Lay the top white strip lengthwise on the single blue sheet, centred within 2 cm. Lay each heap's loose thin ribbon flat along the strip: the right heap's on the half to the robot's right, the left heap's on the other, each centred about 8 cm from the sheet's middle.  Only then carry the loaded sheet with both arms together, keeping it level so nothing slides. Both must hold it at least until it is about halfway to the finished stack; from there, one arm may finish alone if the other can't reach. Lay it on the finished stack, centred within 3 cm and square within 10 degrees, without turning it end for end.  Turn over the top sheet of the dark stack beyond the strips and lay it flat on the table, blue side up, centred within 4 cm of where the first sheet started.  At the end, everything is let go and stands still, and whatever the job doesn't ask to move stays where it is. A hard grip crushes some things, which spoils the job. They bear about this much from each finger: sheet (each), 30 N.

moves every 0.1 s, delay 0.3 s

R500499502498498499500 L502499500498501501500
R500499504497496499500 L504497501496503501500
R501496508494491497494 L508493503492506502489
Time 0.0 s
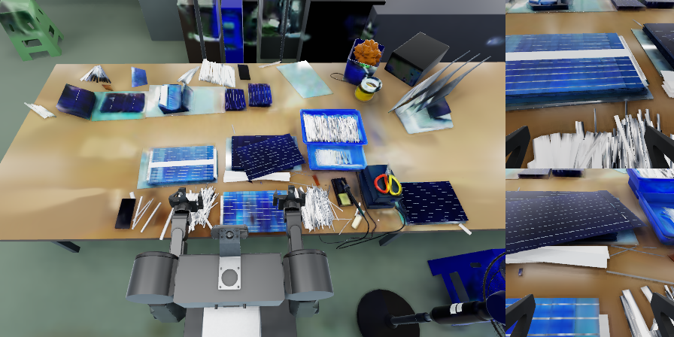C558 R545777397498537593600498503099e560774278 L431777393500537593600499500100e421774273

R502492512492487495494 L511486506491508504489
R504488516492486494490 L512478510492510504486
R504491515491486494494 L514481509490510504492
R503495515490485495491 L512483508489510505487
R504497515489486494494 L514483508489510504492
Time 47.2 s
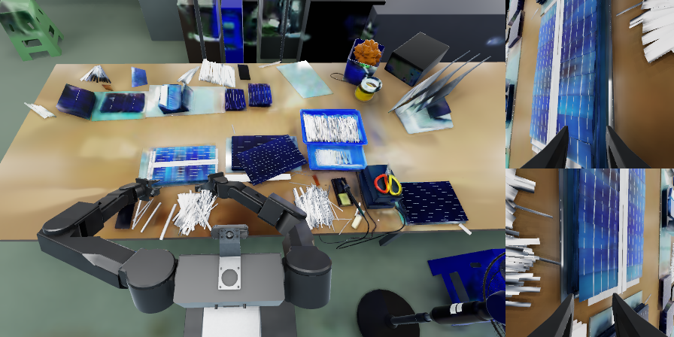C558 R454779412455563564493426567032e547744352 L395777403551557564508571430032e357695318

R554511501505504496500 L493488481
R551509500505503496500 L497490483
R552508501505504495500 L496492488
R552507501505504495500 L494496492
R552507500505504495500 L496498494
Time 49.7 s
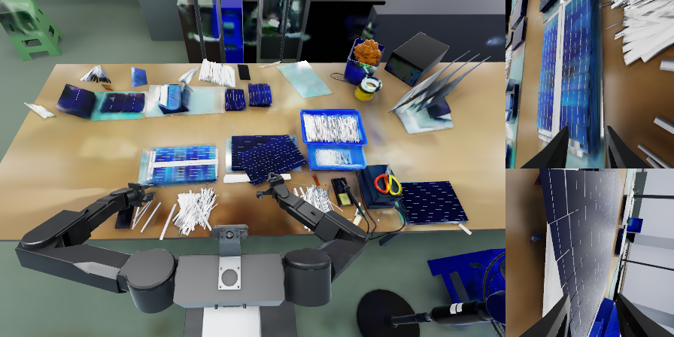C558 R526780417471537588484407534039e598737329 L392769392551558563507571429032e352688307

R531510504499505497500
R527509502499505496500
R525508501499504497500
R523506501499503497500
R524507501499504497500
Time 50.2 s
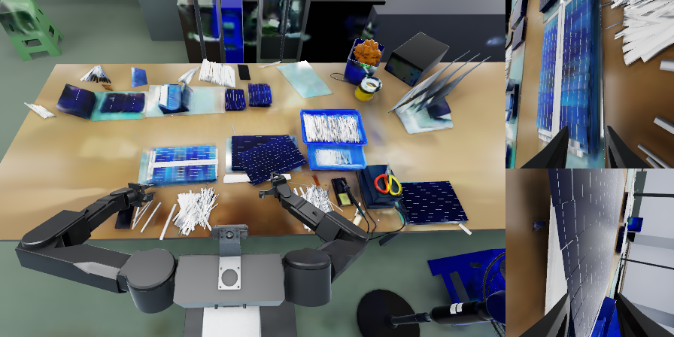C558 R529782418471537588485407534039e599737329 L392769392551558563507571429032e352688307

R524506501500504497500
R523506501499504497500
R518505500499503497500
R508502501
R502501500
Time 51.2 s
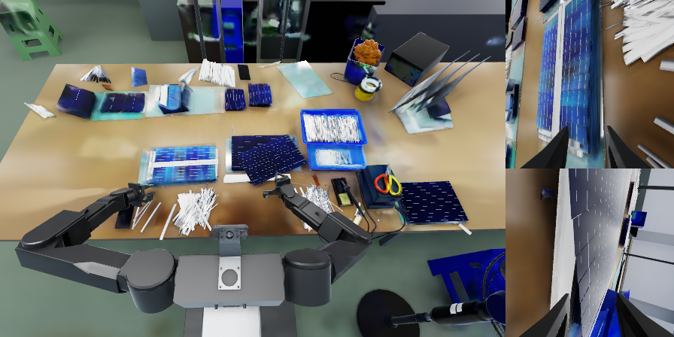C558 R535783419475538589483408535039e600736328 L392769392551558563507571429032e352688307

R499502504
R496503509
R492501513
R486500516
R482495519
R484494518
R487495516
R488496511
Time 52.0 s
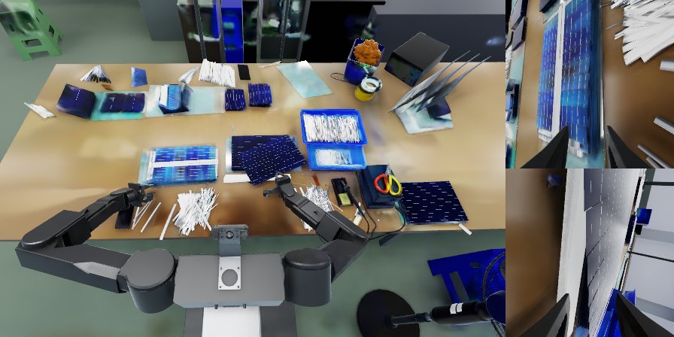C558 R536787421477540589483409537039e599737329 L392769392551558563507571429032e352688307

R489494509
R489490506
R489486506502499502500
R488477505505499503500
R489470505507498504500
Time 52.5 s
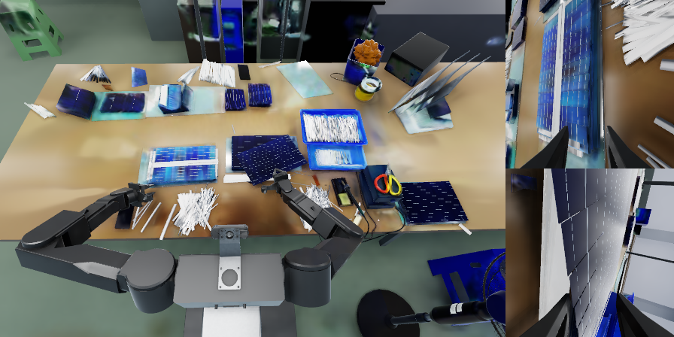C558 R534786426477540589483409537039e595738332 L392769392551558563507571429032e352688307

R487464504509497505500
R492464504510498504500
R496471504508499503500
R497479502505499502500
R496486501503499501466
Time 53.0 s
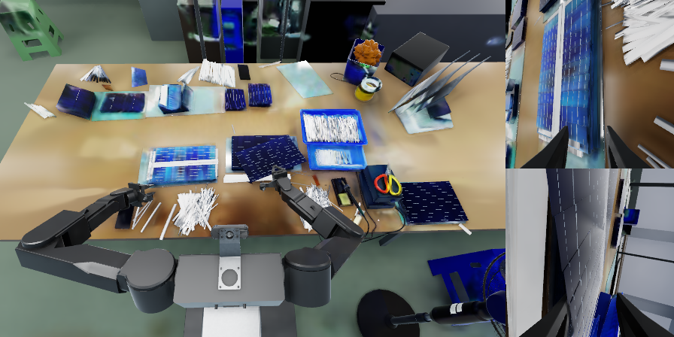C558 R531779427475532591487406530039e596737332 L392769392551558563507571429032e352688307

R496489501503499501466
R496491501502499501480
R496492501
R496492501
R496492500
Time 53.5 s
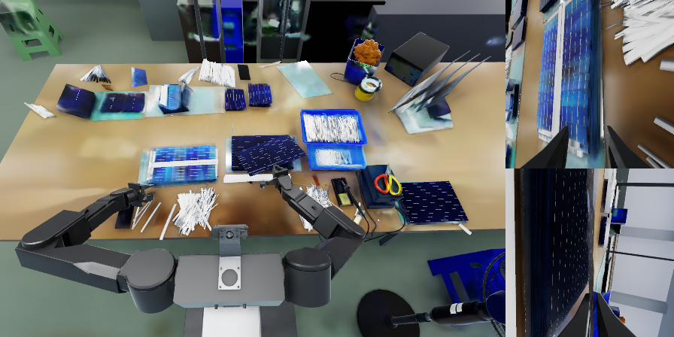C558 R531774428474527593489404525004e597736332 L392769392551558563507571429032e352688307

R497493501
R499495501
R500496502
R500497501
R500498501
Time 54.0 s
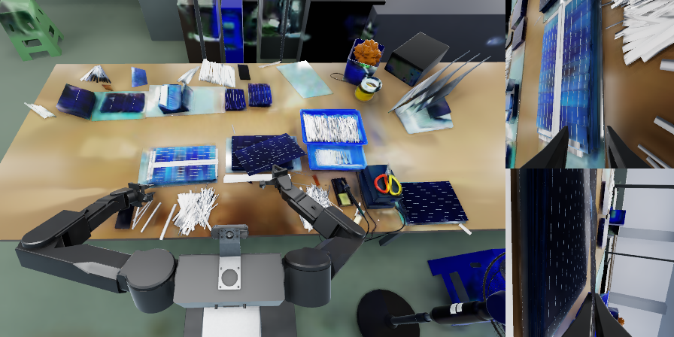C558 R530772428473526593489404524002e597736332 L392769392551558563507571429032e352688307

hold
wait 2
R500497499503500501500
R500493498505500502500
R498492489505501506500
R495490481506502510500
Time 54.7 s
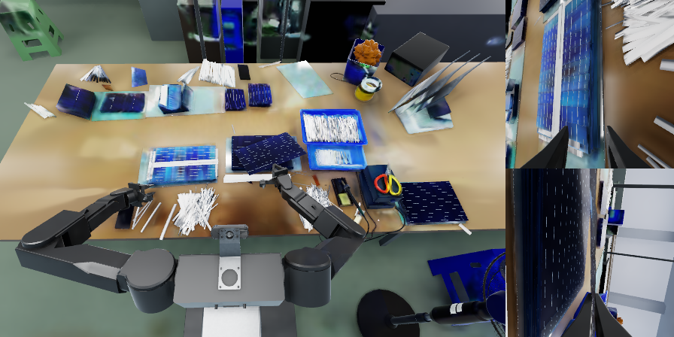C558 R530771428473525593490403523002e597736332 L392769392551558563507571429032e352688307

R489495468502502514500
R486498462499502515500
R488498472499501511500
R488495473499501511500
R490491470498503514500
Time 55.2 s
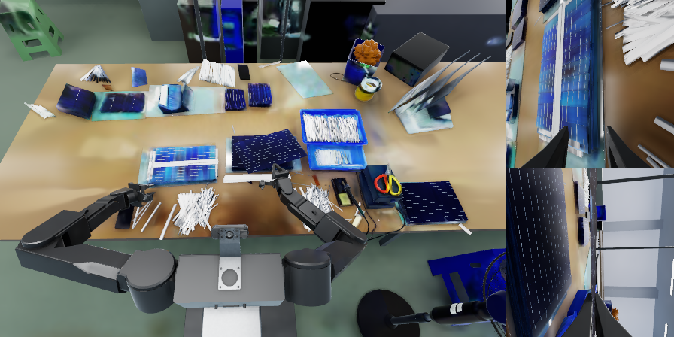C558 R529764422475512596506401514002e598739327 L392769392551558563507571429032e352688307

R488494470498500512500
R487494469498500512500
R491489469498502515500
R489490471498500513500
R488491469496500512500
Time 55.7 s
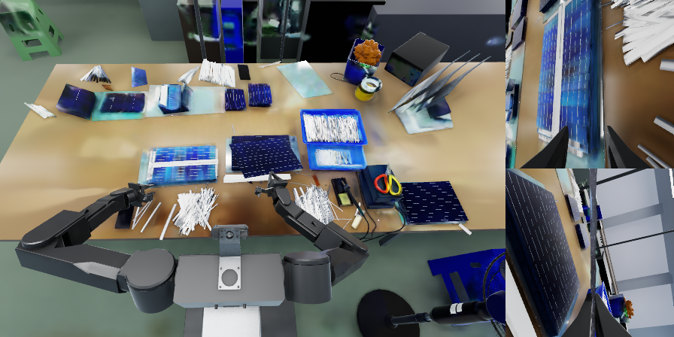C558 R525759409476508597526405515002e599744319 L392769392551558563507571429032e352688307

R490487469496502514500
R489487471497500513500e496512480
R487488470496500513500e495513480
R488486468495502516500
R483487471496500515500
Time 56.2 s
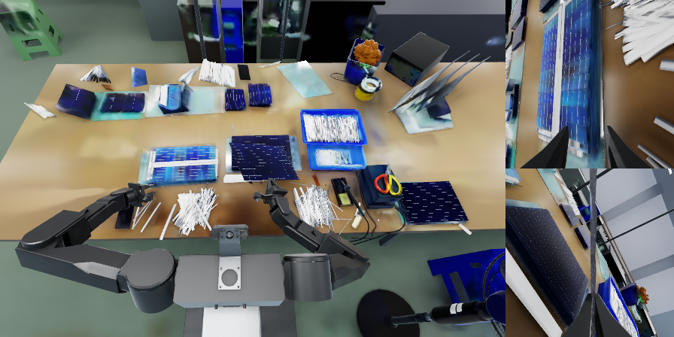C558 R522752397478507597547413517002e600747312 L392769392551558563507571429032e352688307

R482487471495500515500
R485486469494501517500
R485488474496499514500
R485489473496500515500
R487488471495502518500
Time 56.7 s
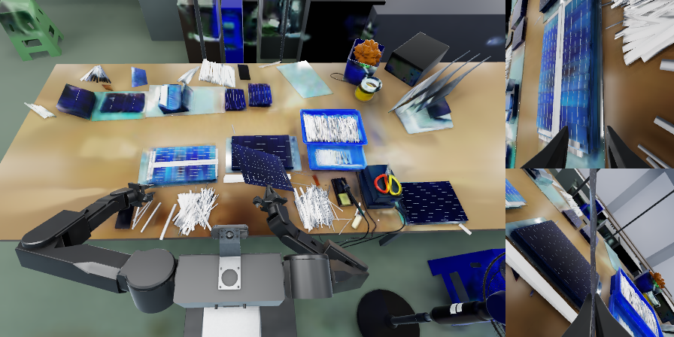C558 R520746384480510597564426521002e598752305 L392769392551558563507571429032e352688307

R482487464494501522500
R483487465494501522500
R485489467494501521500
R486492468494501521500
R487494470495501521500
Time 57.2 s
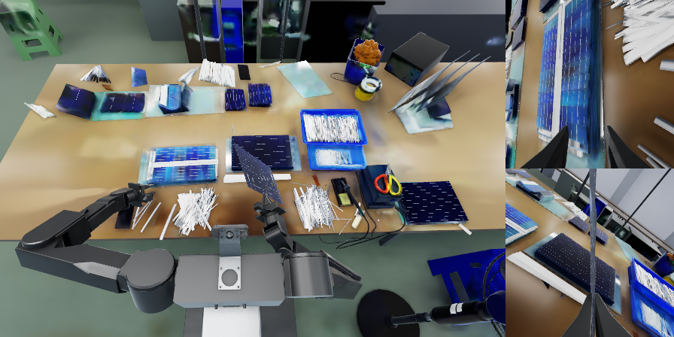C558 R516740373480512597581445523002e593757298 L392769392551558563507571429032e352688307

R487496472495501521500
R488498475494502521500
R489500476494502521500
R490502479495501521500
R491506481494501521500
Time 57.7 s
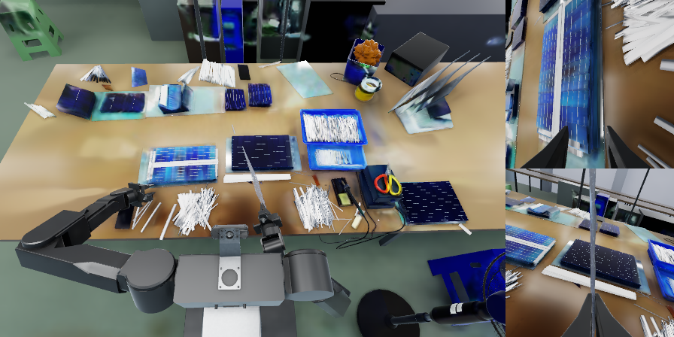C558 R513735359480514597595477523002e583765285 L392769392551558563507571429032e352688307

R493507485495502520500
R493508487495502521500
R495511491495502520500
R495512494495501520500
R497514496496502520500
